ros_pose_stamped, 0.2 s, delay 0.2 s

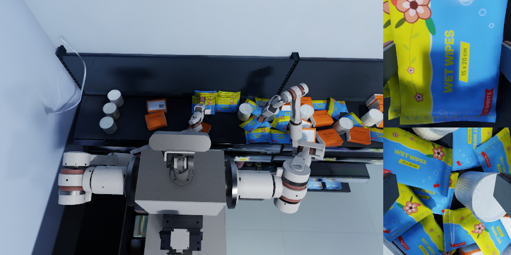R 451 -398 133, 35 0 -94, 82 -49 30, 78. L 543 -88 36, 71 -18 -69, -69 4 -72, 78. Camera -198 -33 1171, 47 1 -88, 3 -100 0
right_pose: {position: {x: 0.4512, y: -0.3978, z: 0.1333}, orientation: {x: 0.851, y: 0.496, z: 0.152, w: 0.088}}
right_gripper: {position: 0.0782}
left_pose: {position: {x: 0.5433, y: -0.0883, z: 0.0364}, orientation: {x: -0.611, y: 0.685, z: -0.329, w: 0.222}}
left_gripper: {position: 0.0779}

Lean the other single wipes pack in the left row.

right_pose: {position: {x: 0.4513, y: -0.3979, z: 0.1333}, orientation: {x: 0.850, y: 0.496, z: 0.152, w: 0.088}}
right_gripper: {position: 0.0779}
left_pose: {position: {x: 0.5438, y: -0.0878, z: 0.0324}, orientation: {x: -0.616, y: 0.687, z: -0.320, w: 0.215}}
